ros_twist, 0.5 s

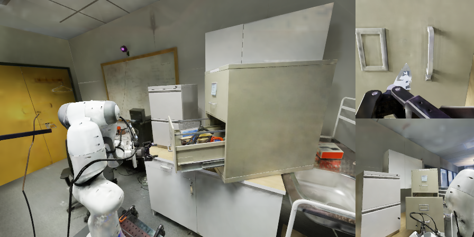R 474 74 213, 67 -74 -1, -1 1 -100, 83. Camera -180 -542 670, 81 54 -24, 54 -84 -6

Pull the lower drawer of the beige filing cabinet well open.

twist: {linear: {x: 0.001, y: 0.001, z: 0.001}, angular: {x: 0.00, y: -0.01, z: -0.01}}
gripper: {position: 0.083}
